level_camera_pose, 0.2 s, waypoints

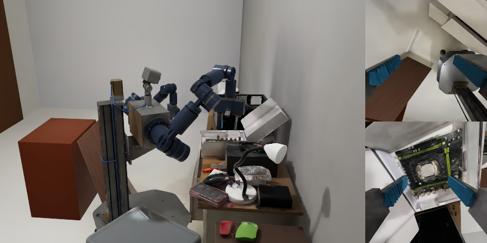R 255 671 1749, 0 100 0, -92 0 39, 70. L -67 924 2430, 1 100 1, 39 0 -92, 92. Base. Camera 817, 0 34 94, 100 0 0
R564668687500600500408500539070 L483731858501600501539500408092 B500500500

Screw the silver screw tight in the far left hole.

done
